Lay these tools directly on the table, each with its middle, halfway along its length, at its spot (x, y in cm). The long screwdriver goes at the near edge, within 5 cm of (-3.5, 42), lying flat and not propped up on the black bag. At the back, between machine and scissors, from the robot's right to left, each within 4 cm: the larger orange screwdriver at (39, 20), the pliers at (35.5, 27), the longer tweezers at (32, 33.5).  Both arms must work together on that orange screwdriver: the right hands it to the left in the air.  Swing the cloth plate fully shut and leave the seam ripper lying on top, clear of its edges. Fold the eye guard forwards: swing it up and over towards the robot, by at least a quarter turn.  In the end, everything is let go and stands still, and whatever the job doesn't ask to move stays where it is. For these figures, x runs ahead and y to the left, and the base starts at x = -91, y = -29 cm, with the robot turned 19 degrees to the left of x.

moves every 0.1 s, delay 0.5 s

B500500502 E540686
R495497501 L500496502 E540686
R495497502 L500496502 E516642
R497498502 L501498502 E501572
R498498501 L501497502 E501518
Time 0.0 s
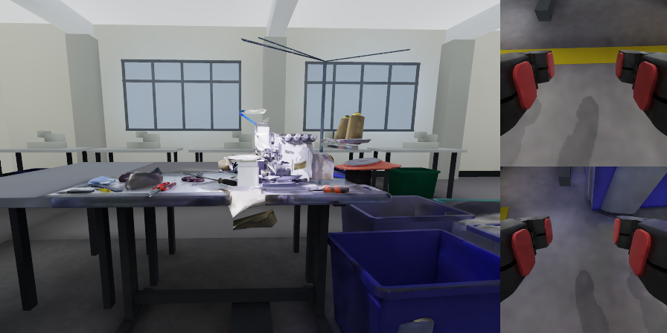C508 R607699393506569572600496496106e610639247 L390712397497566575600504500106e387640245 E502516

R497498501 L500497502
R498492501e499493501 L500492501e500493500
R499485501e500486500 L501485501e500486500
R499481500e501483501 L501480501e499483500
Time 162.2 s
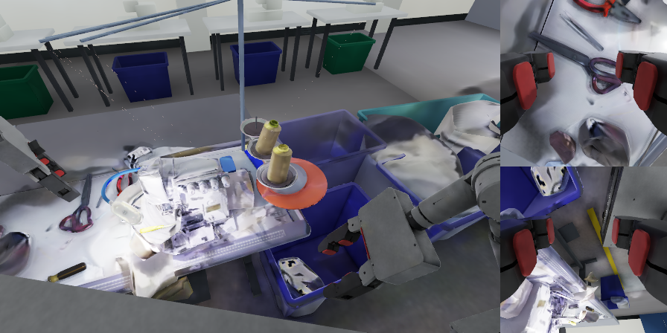C545 R555668316463593502492499400106e617614270 L337653376508598518572507431106e344575298 E508545

hold
hold
hold
hold
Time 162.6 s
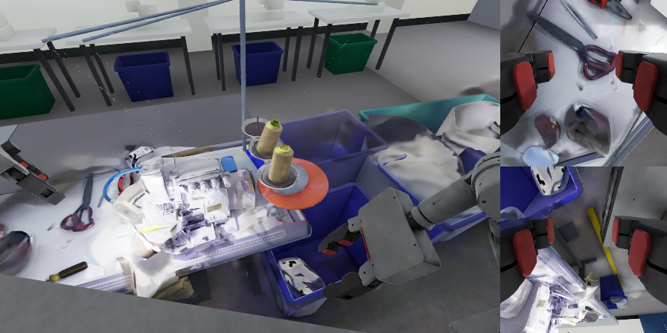C545 R555668316463593502492499400106e617614270 L335649369512598517577501436106e341573295 E508545

hold
hold
hold
hold
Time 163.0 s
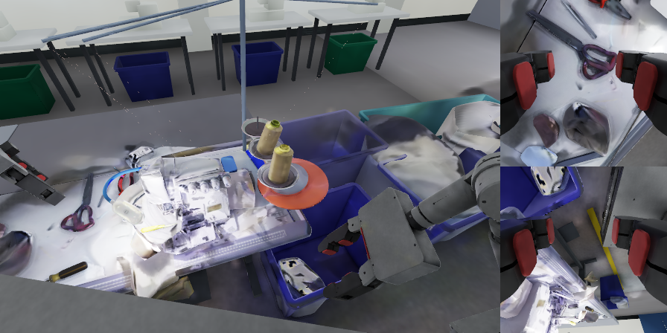C545 R555668316463593502492499400106e617614270 L335649369512598517577501436106e341574294 E508545

hold
hold
hold
hold
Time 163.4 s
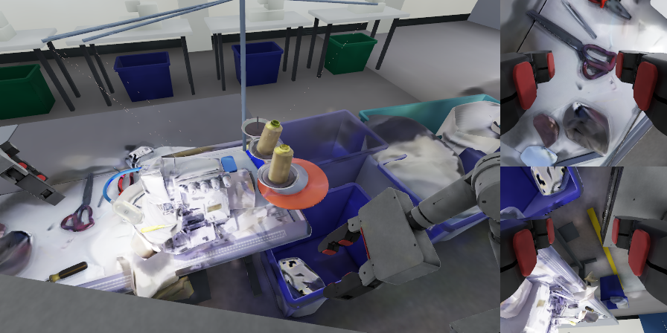C545 R555668316463593502492499400106e617614270 L335649369512598517577501436106e341574294 E508545

done
